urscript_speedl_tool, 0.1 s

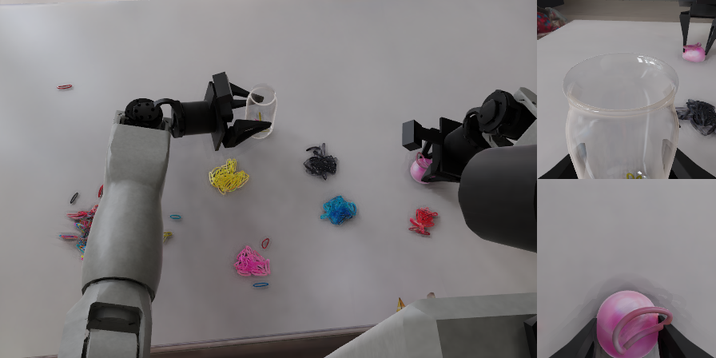R 359 916 427, -27 96 2, 11 1 99, 42. L 52 883 509, 95 18 24, 24 0 -97, 53. Camera 938, 7 92 39, 100 -7 0

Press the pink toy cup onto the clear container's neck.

speedl(in_tool([0.023, -0.005, -0.023, 0.00, 0.00, 0.00]), a=5) # right
rq_move(255) # right
speedl(in_tool([0.005, -0.013, 0.001, 0.00, -0.02, 0.03]), a=5) # left
rq_move(125) # left
